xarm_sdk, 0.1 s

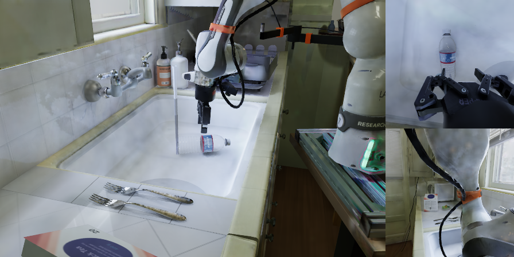R 407 -307 -59, 7 2 -100, -9 100 1, 88. Camera 454 791 409, -1 -92 -39, -100 1 0
arm.set_servo_cartesian([407.1, -306.5, -58.7, 179.3, 4.1, -174.7])
arm.set_gripper_position(850)

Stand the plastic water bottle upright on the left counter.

arm.set_servo_cartesian([386.6, -343.2, -79.5, 179.9, 4.6, -171.6])
